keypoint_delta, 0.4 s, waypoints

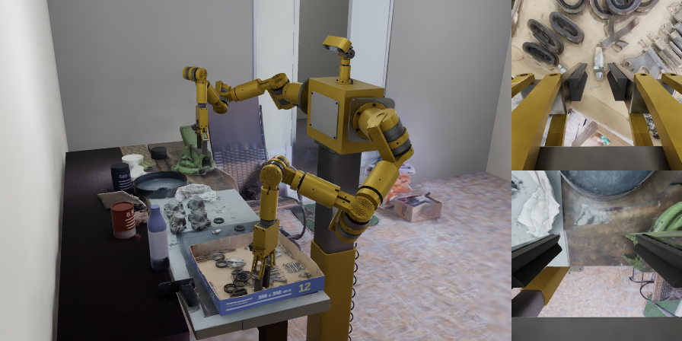R -261 703 2179, -3 100 -4, -34 3 94, 91. L 19 838 1246, -7 100 3, 52 0 85, 29. Camera 869, 0 34 94, 100 0 0

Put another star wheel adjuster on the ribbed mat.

R499498500500500499500500499 L501510500500500497504501505
